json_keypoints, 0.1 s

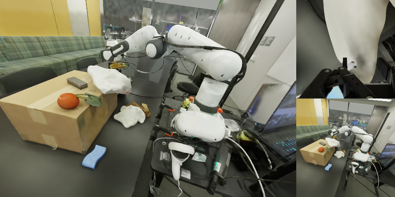R 742 -321 169, 3 -12 -99, 59 80 -8, 58. Camera 193 564 614, 17 -83 -53, -95 -29 15
{"arm": {"points": [738.6, -306.0, 287.6, 718.6, -351.8, 171.8, 764.9, -289.3, 165.3]}}

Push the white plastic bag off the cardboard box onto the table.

{"arm": {"points": [739.7, -307.6, 286.0, 734.1, -336.6, 168.2, 755.7, -306.5, 165.6]}}
